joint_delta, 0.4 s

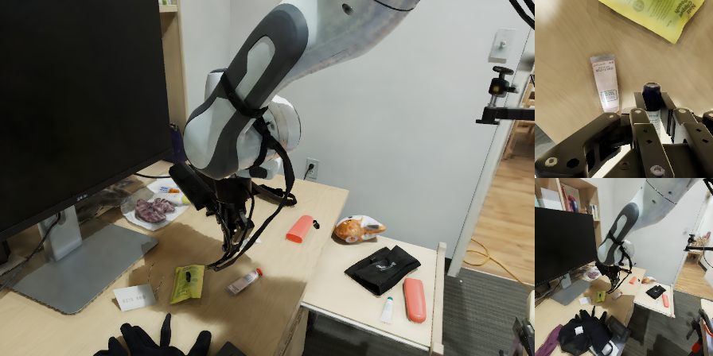R joints 3 42 -10 -102 11 144 100, 643 -78 75, -1 0 -100, 92 -39 -1, 18. Camera 262 384 536, 49 -74 -46, -82 -57 5

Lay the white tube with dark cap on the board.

R497500501498500504493482
